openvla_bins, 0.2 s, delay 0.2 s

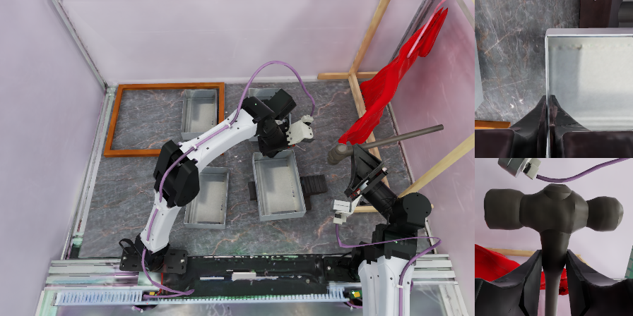R 294 -15 781, -63 -71 30, -15 -27 -95, 26. L 111 -13 970, 42 39 82, 9 88 -47, 3. Camera 998, -2 -48 -88

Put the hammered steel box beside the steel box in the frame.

128 128 128 128 128 128 0 111 138 122 123 99 83 0
